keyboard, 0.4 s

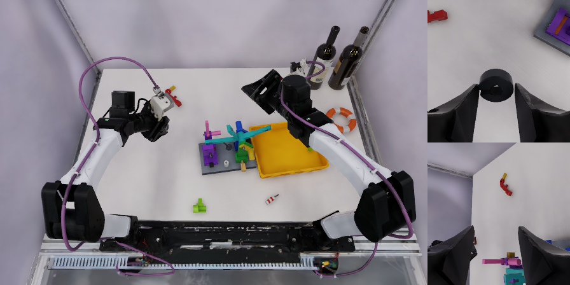R 99 689 565, -41 32 85, 61 79 -1, 52. L -198 800 514, 54 65 54, 62 13 -77, 37. Camera 970, -2 87 49, 100 3 0

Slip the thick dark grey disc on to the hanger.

R> a74 r14 s53 i7 e1 j25 L> d67 r79 w4 i8 e10 l11 x37
